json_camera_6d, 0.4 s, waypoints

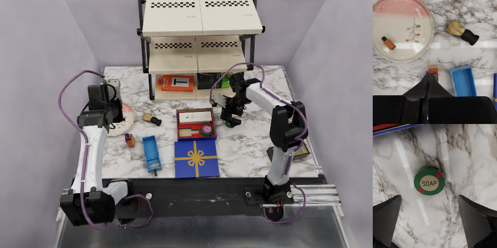R 229 -33 1027, -26 45 86, 13 -86 49, 81. L -276 -38 851, -2 -25 97, 100 -4 1, 0. Camera 929, 0 -51 -86
{"right": {"position": [0.229, -0.033, 1.027], "rotation": [-0.955, -0.243, -0.169, 0.133, -0.861, 0.490], "gripper": 0.081}, "left": {"position": [-0.276, -0.038, 0.851], "rotation": [-0.039, -0.968, -0.249, 0.999, -0.043, 0.009], "gripper": 0.000}}

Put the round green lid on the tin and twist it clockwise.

{"right": {"position": [0.227, -0.011, 1.063], "rotation": [-0.958, -0.245, -0.147, 0.141, -0.854, 0.501], "gripper": 0.082}, "left": {"position": [-0.276, -0.039, 0.851], "rotation": [-0.039, -0.968, -0.249, 0.999, -0.043, 0.009], "gripper": 0.000}}
